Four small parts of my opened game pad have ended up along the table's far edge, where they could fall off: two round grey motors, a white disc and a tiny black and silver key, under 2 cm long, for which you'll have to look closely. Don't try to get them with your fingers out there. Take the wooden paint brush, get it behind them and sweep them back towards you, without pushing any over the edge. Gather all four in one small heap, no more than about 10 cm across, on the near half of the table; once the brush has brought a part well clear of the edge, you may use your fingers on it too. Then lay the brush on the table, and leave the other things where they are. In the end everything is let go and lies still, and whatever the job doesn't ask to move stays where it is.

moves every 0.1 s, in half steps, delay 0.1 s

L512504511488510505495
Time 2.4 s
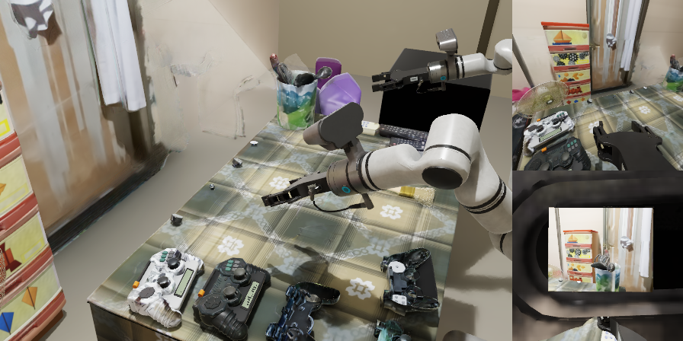C532 R582628564406527520521499598067e685618503 L510627426443557558571500570066e595616379

L524506526476520509495
L542510547457540514500
L555514557445552519500e451474481
L560512565440562523500e438466487
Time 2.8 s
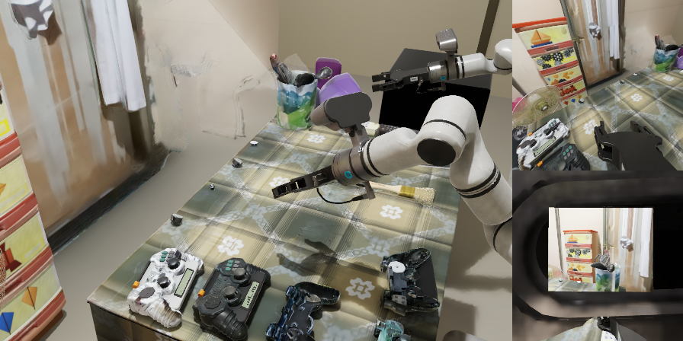C532 R582628564406527520521499598067e685618503 L517629434450566556583519552062e591614379

L561514563440566523500
L561512566443570523500
L560512567445574519500
L559514566449576517500
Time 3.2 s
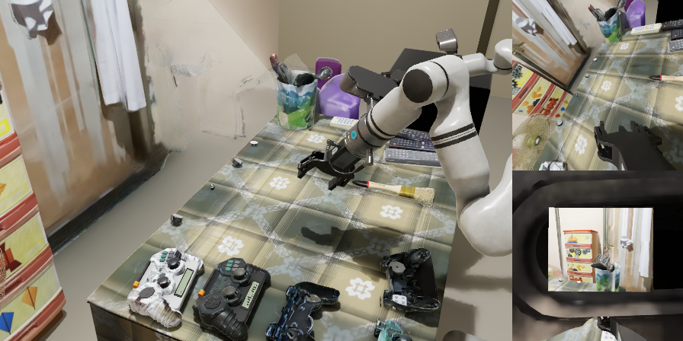C532 R582628564406527520521499598067e685618503 L531633447464581546590543494062e577606381

L559512569452578516500
L562514568454580512500
L563514571457582510500e448424583
L563514571459582507500e461422588
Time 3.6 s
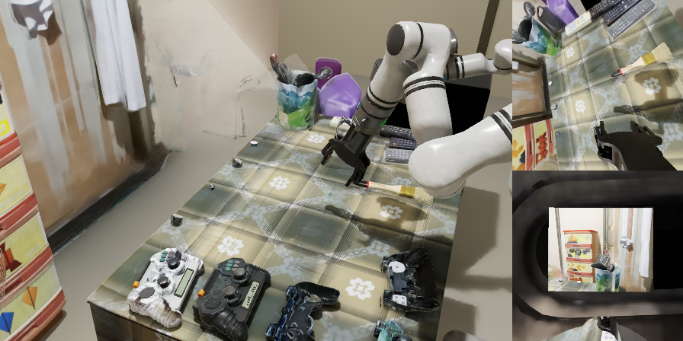C532 R582628564406527520521499598067e685618503 L544637461479592532564538433062e565594395

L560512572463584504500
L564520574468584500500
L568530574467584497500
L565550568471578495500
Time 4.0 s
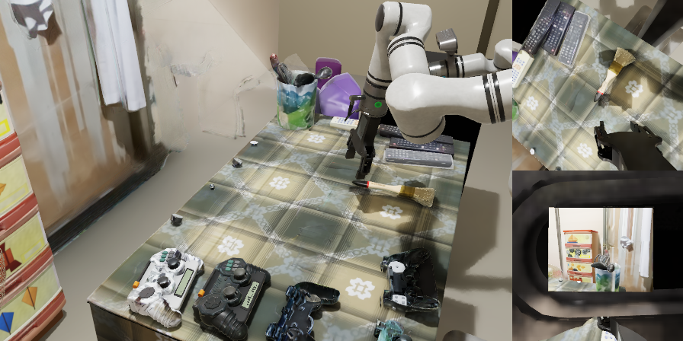C532 R582628564406527520521499598067e685618503 L556642474492599514510515402062e562581414

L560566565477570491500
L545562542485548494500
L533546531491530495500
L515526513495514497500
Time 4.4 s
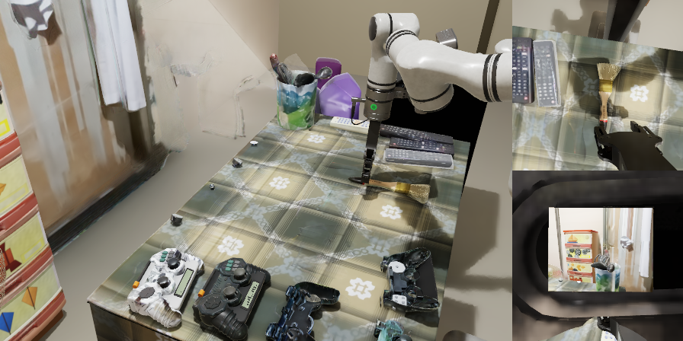C532 R582628564406527520521499598067e685618503 L565654485499600502468501405062e570576432

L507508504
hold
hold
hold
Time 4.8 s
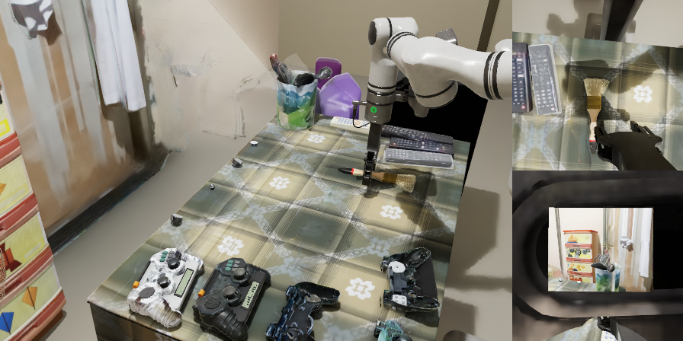C532 R582628564406527520521499598067e685618503 L567656486500600500464500407062e572576434

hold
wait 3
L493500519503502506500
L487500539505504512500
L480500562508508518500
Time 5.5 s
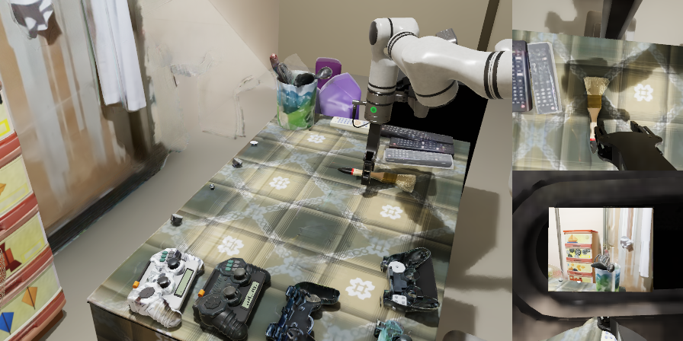C532 R582628564406527520521499598067e685618503 L566656488497600501464500407062e573575436

L478500575510510522500
L483512566508508518500
L486526552505506515500
L494530527504504509475
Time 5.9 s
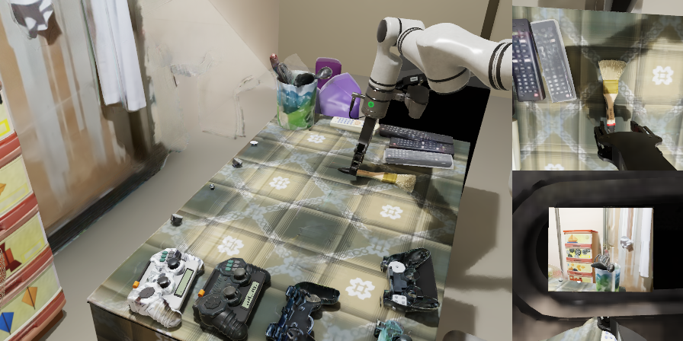C532 R582628564406527520521499598067e685618503 L561658500485599507459500409062e580573443

L501528510502504504475
L500518500500502500460
L498506499500500500461
L501500503500500500472
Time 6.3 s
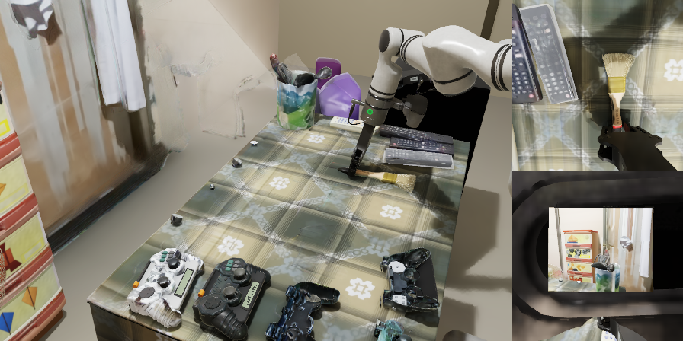C532 R582628564406527520521499598067e685618503 L561662502483598508458500409025e583574444

L499500502500500500482
L501498503500500500482
L502498504500500500482
hold
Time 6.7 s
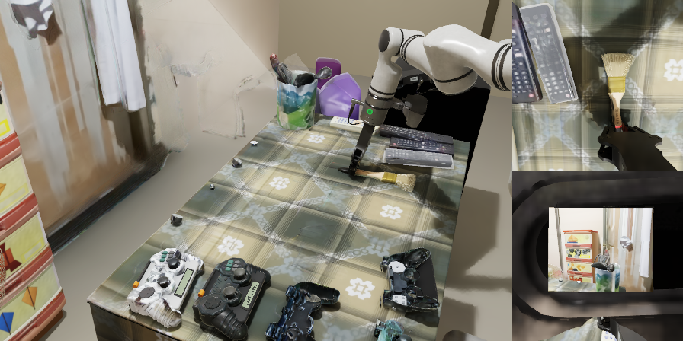C532 R582628564406527520521499598067e685618503 L561662502483598508458500409020e584574445

hold
hold
hold
L499486490500488500490
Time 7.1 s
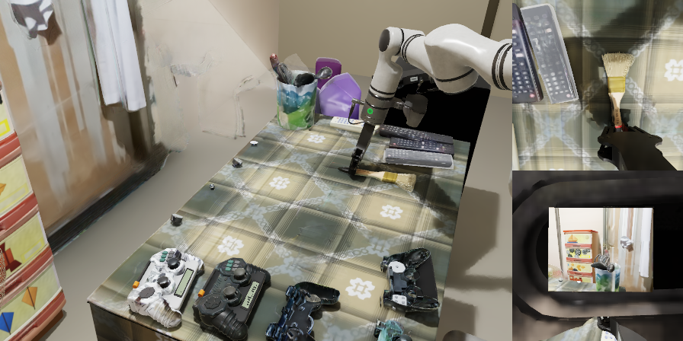C532 R582628564406527520521499598067e685618503 L561662502483598508458500409020e583574445

L498472483500474500490
L491476460500452500490
L488488445499434502490
L487498430497426501490
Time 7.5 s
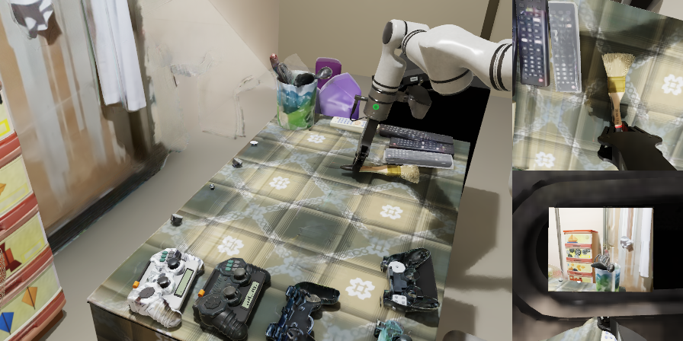C532 R582628564406527520521499598067e685618503 L561658498482598504484501401020e581574443

L489498431499424502490
L490500434498422499490
L492500438498420499490
L492500442499422502490
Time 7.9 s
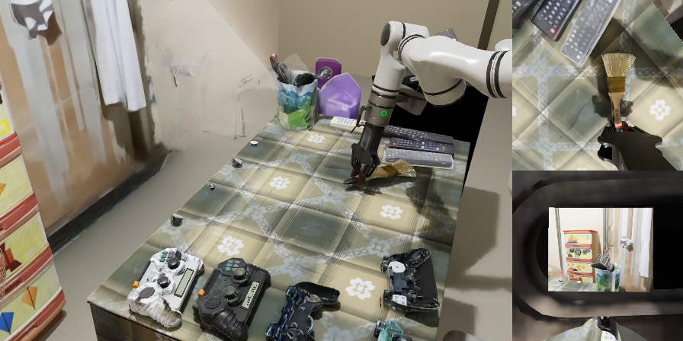C532 R582628564406527520521499598067e685618503 L560658483484598492548500412020e576577438

L494500446499422502490e479500481
L495502449498422499490e479496484
L493500452498422499490
L494504455498424499490
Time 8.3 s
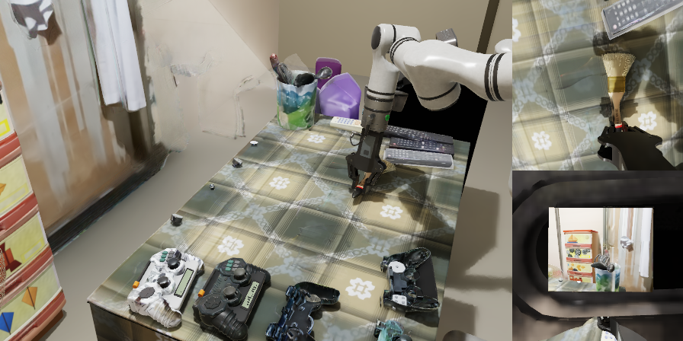C532 R582628564406527520521499598067e685618503 L560658474490598484584501446020e573578435

L494506458500428500490
L495516465500444500490
L495524472498462499490
L497518485498482499514
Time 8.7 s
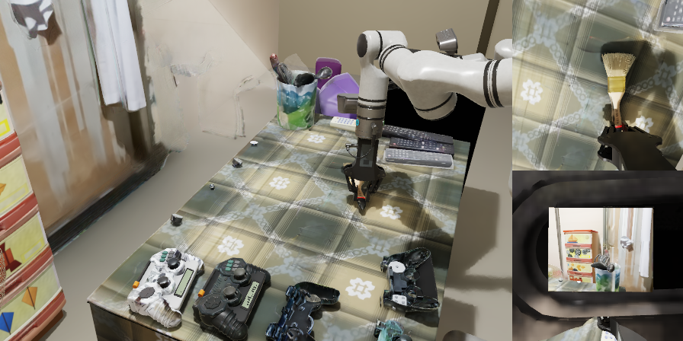C532 R582628564406527520521499598067e685618503 L559660467498598481599500490020e571580431

L499506495500494500512
L500500500500500500510
hold
hold
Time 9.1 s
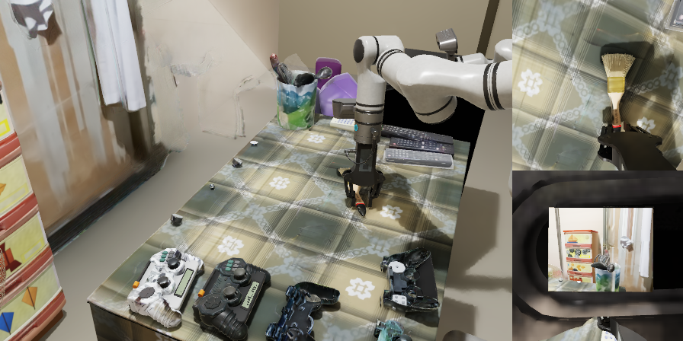C532 R582628564406527520521499598067e685618503 L559662466499598481600500494030e571581430

hold
hold
L500500500513500501500
L499500502528500500500
L495504493549498496500
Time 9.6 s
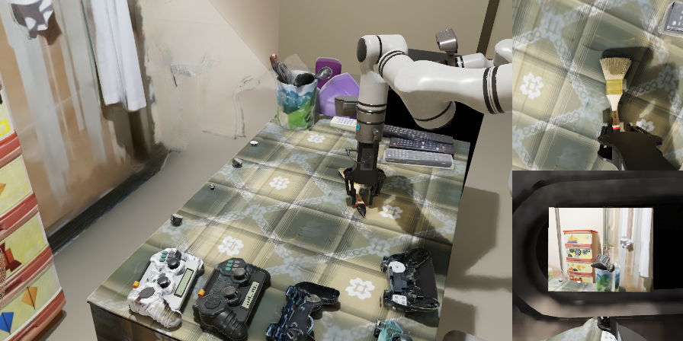C532 R582628564406527520521499598067e685618503 L559661467499599488600501493030e570585424

L493504492563496495500
L493504484573494494500
L495504488577496494500
L496504486576494493500
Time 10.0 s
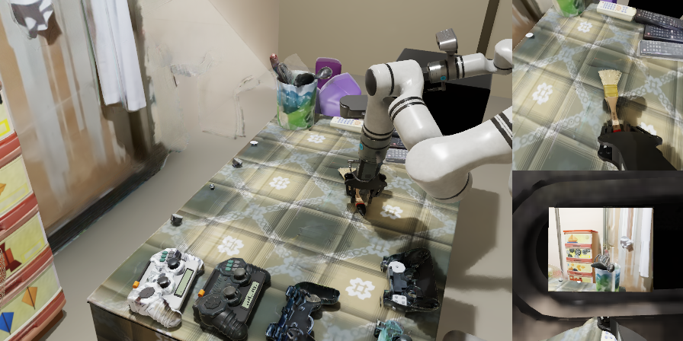C532 R582628564406527520521499598067e685618503 L559660469502593536600501492030e571600393

L500504488571494493500
L499504490553492492500
L501502494538492490500
L502498501521496496500
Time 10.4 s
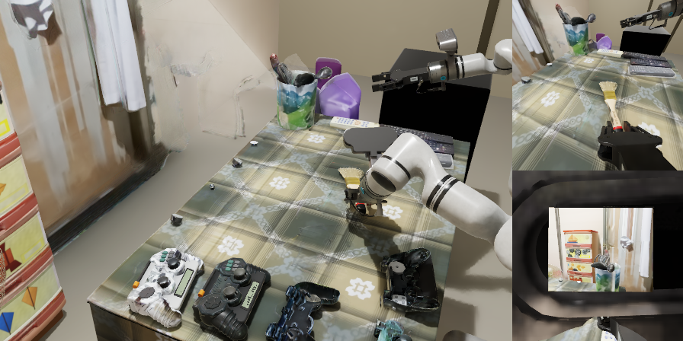C532 R582628564406527520521499598067e685618503 L558661467504569572600502493030e590610369

L501500498506496497500
hold
hold
hold
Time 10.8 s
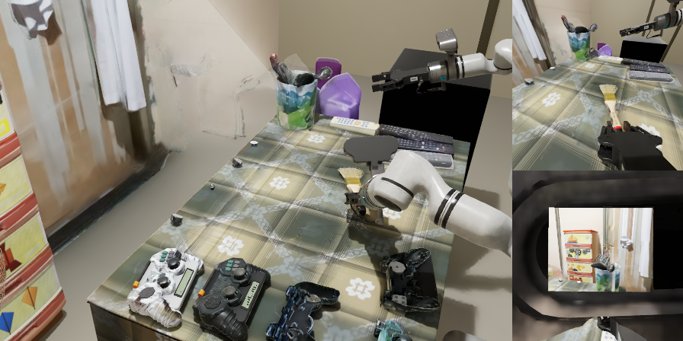C532 R582628564406527520521499598067e685618503 L559660467504564576600500495030e594611368

hold
L500504500500498500500
L501508498500494500500
L501510498
L503510499
L500508500
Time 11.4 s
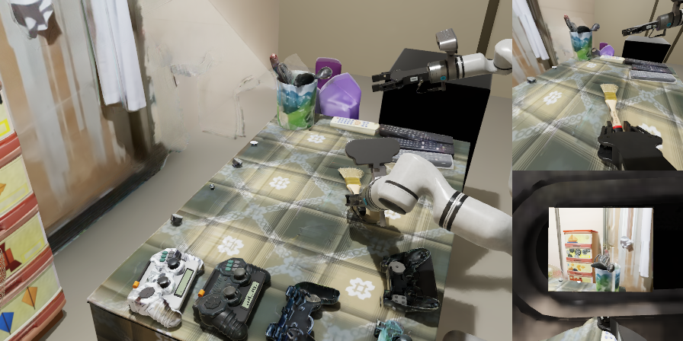C532 R582628564406527520521499598067e685618503 L559661467502564577600500497030e596612367

L501510498
L501510498
L503514499
L500500500500500500500
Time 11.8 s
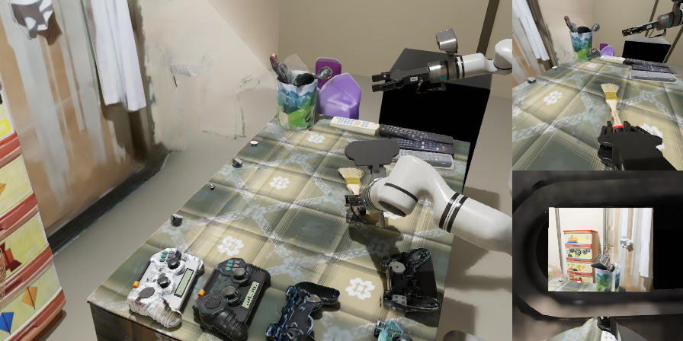C532 R582628564406527520521499598067e685618503 L558662468501563577600501498030e596612368

L500500500
hold
hold
hold
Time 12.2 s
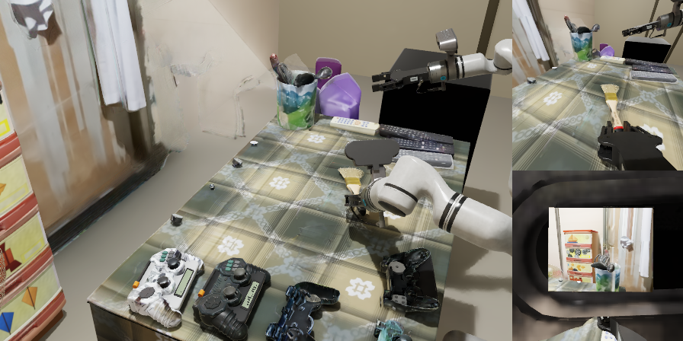C532 R582628564406527520521499598067e685618503 L558662468501563577600501498030e596612368

L500502500500500500470
L500500500500500500470
L500500500500500500482
L500500500500500500482
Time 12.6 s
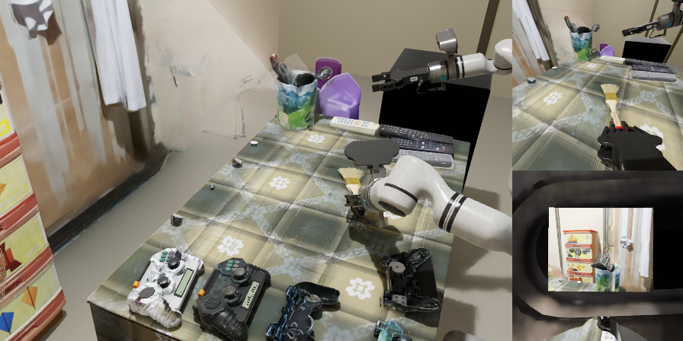C532 R582628564406527520521499598067e685618503 L558662468501564577600501498019e596612368

L500500500500500500482
hold
L496478502
L494458503
L478426515500504512490
L467408520500508521490
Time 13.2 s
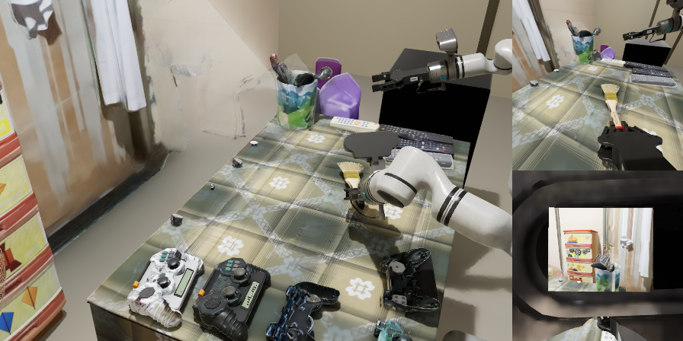C532 R582628564406527520521499598067e685618503 L557656468501564577600501498019e593611368

L446406538495518548490
L432418546490528570490
L424422555483534581490
L417424556478534582490
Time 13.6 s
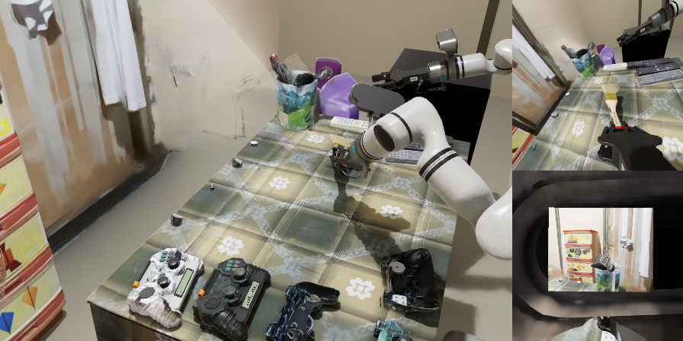C532 R582628564406527520521499598067e685618503 L546639476488566574592536483019e580605372

L416430558473538583490
L415436559470538584490
L413446558466536582490
L414452561463536580490
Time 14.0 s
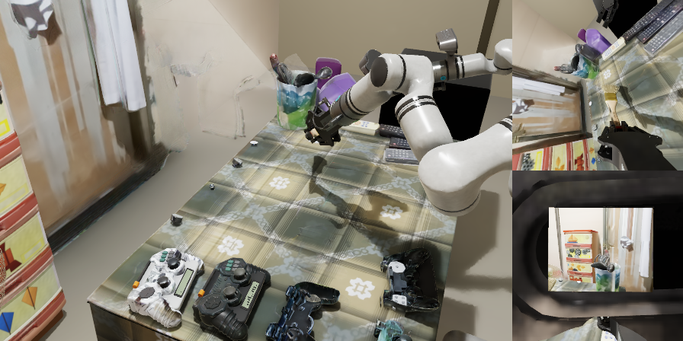C532 R582628564406527520521499598067e685618503 L529627487467567566549572451019e564592384

L414460561459534578490
L416464562456532576490
L418470561450530575490
L422474563446530573490e501456598
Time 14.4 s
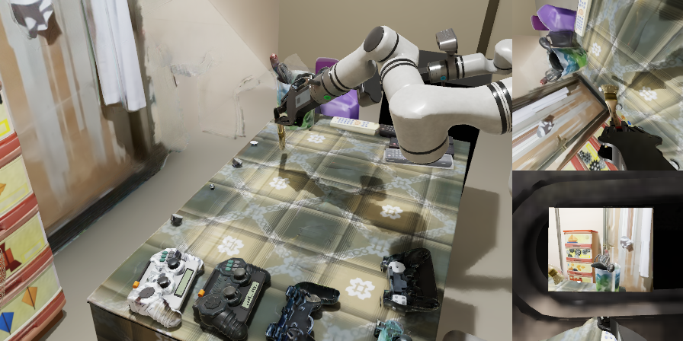C532 R582628564406527520521499598067e685618503 L510621497445563555494563422019e558580400

L431480564444528565490e516460604
L435486560443522559490
L455486550455516546490
L473490542466512531490
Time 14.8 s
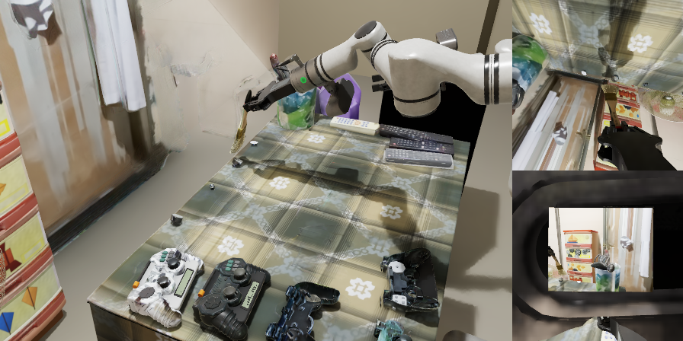C532 R582628564406527520521499598067e685618503 L494618507427554542461516410019e560572419

L489498524482508515490
L502498513
L502500504
hold
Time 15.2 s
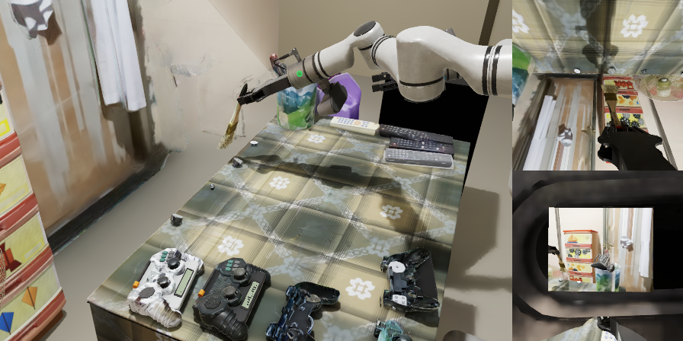C532 R582628564406527520521499598067e685618503 L492618511423551539456502410019e564570427

hold
L500516500
L500530500501500498490
L502544501
L502544501
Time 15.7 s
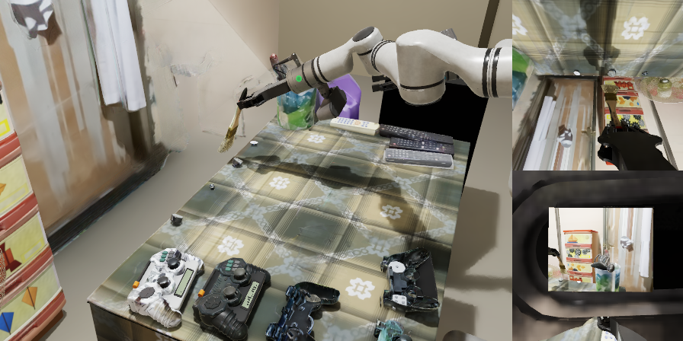C532 R582628564406527520521499598067e685618503 L491621511423551539456502410019e565572427

L507540500
L510532494499502497490
L520516486498502496490e487492486
L526504478499500495490e480482479
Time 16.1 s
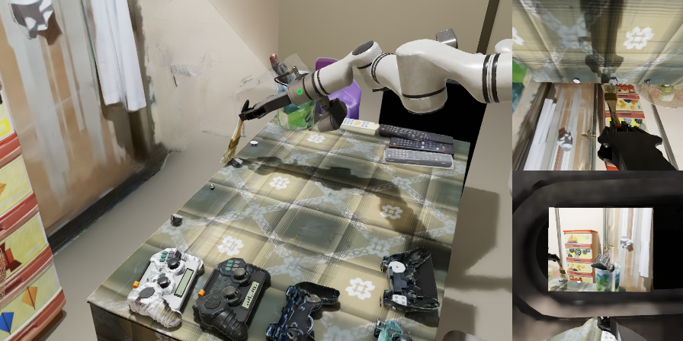C532 R582628564406527520521499598067e685618503 L494628511424552540455503411019e565575426

L530494469497498494490
L534494462497498494490
L544496452496498491490
L550496446494498490490
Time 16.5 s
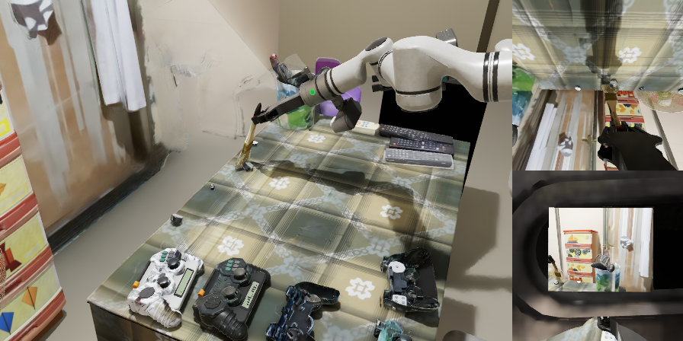C532 R582628564406527520521499598067e685618503 L502628505427556539455503411019e561572421

L554496443494498490490
L556496442496498491490
L559498442496498491490
L559498442494498490490
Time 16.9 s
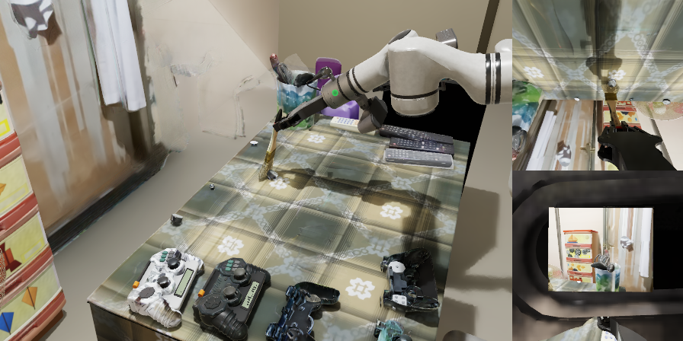C532 R582628564406527520521499598067e685618503 L514627495431563537455503411019e558570414

L561498443494500490490
L561496443496500491490
L557498445495498493490
L552498449495498493490
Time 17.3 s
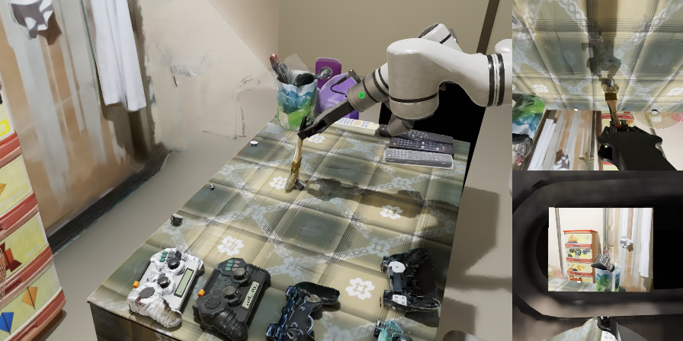C532 R582628564406527520521499598067e685618503 L527627484436568535455503411019e556569409

L541498461497500494490
L529498470
L513500485
L506500494
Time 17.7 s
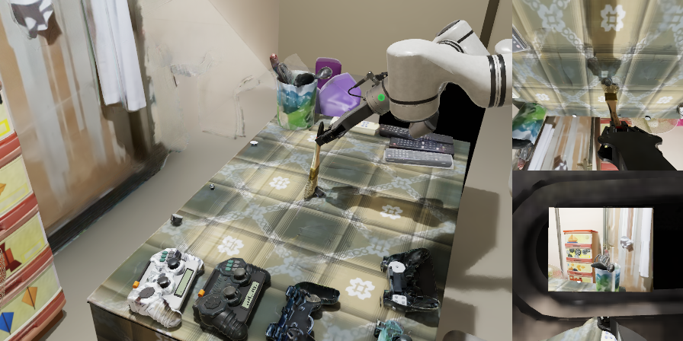C532 R582628564406527520521499598067e685618503 L535627477438571534455503411019e555569408

hold
hold
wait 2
L502500497499508497490
L506500494499516495490
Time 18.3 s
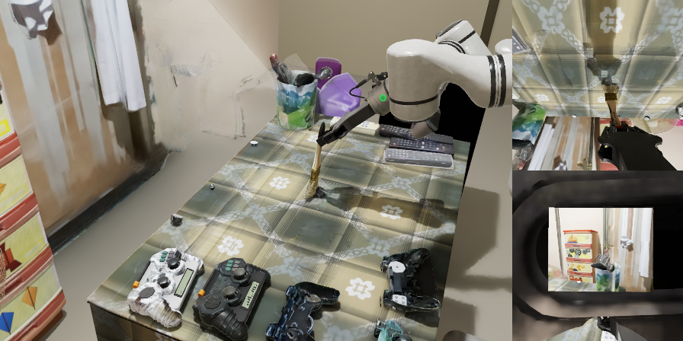C532 R582628564406527520521499598067e685618503 L536627476439571534454503411019e555569406

L505498487499524495490
L508498486496532495490
L520500470493524492490
L533498459493514489490
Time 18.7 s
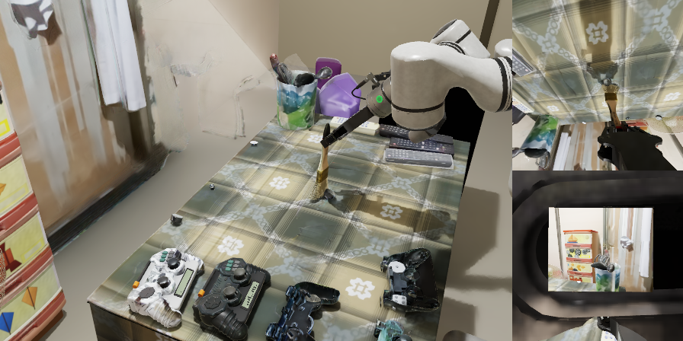C532 R582628564406527520521499598067e685618503 L538627474449575543438503421019e553566396

L538498458493506489490
L535498460493500492490
L527498469494500494490
L520498477496502495490
